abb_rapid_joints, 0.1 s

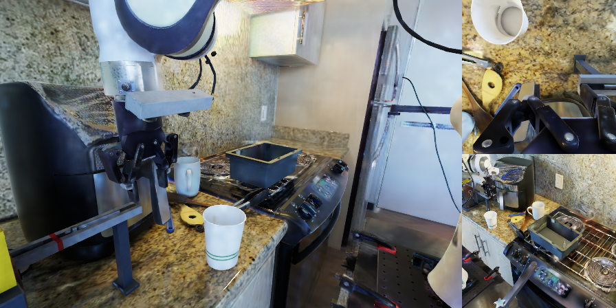R joints 30 20 -1 -107 -4 123 33, 542 294 144, -1 -7 -100, 4 100 -7, 56. Camera 205 535 319, 53 -81 -25, -83 -55 3
MoveAbsJ [30.4,19.6,-1.1,-106.6,-3.9,123.0,32.9], vmax, fine, tool0;
g_MoveTo 55.7;

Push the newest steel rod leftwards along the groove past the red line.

MoveAbsJ [30.3,19.7,-0.5,-106.9,-4.3,123.4,31.5], vmax, fine, tool0;
g_MoveTo 55.0;
